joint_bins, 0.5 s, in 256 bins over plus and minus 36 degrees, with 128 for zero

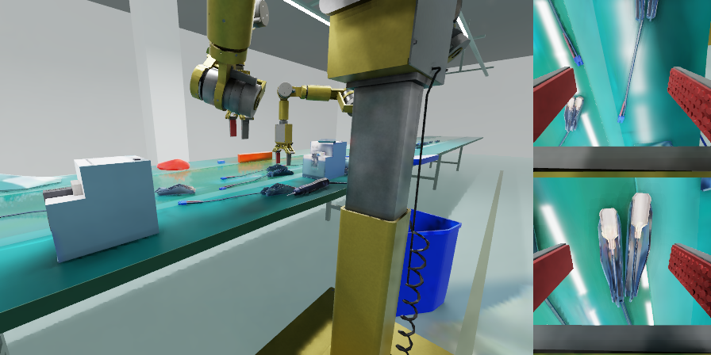R joints -44 94 -142 59 34 -93 -32, 546 -226 55, -1 1 -100, -98 21 1, 82. L joints -127 -106 141 -104 -25 133 32, 403 154 207, 5 -3 -100, -98 19 -5, 80. Camera -217 619 239, 71 -67 -22, -69 -72 0

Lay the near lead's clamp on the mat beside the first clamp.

125 132 124 123 124 135 131 235 128 128 128 128 128 128 128 254
